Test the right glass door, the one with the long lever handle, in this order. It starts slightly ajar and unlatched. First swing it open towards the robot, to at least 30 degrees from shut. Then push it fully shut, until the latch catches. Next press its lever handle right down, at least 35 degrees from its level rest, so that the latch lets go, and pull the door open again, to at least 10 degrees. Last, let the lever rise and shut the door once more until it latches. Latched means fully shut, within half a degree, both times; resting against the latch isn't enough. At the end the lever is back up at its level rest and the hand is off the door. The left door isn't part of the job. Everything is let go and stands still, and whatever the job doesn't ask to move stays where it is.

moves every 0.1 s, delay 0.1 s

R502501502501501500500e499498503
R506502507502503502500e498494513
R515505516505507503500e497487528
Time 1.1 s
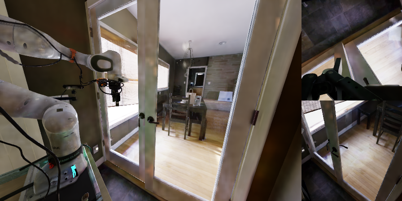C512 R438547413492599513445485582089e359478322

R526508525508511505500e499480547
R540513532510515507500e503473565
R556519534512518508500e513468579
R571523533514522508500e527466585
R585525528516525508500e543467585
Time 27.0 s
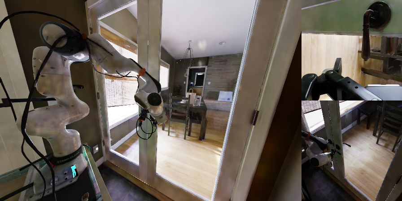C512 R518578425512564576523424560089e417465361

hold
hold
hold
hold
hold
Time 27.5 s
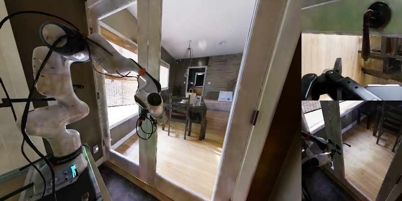C512 R518578425512564576523424560089e417465361

done
